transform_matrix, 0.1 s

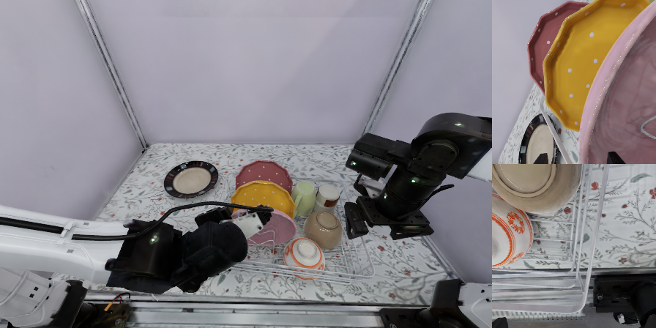R 131 -262 190, -1 -1 -100, -1 -100 1, 94. L 178 46 192, 86 -32 -40, -51 -45 -74, 39. Camera -93 8 579, 77 2 -64, 2 -100 -1
right matrix: 1.000 -0.007 -0.008 0.131 -0.007 -1.000 -0.007 -0.262 -0.008 0.007 -1.000 0.190; gripper: 0.094
left matrix: -0.057 -0.505 0.861 0.178 -0.833 -0.451 -0.320 0.046 0.550 -0.736 -0.395 0.192; gripper: 0.039

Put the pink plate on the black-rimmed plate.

left matrix: -0.061 -0.508 0.859 0.183 -0.829 -0.453 -0.327 0.041 0.555 -0.733 -0.394 0.189; gripper: 0.040
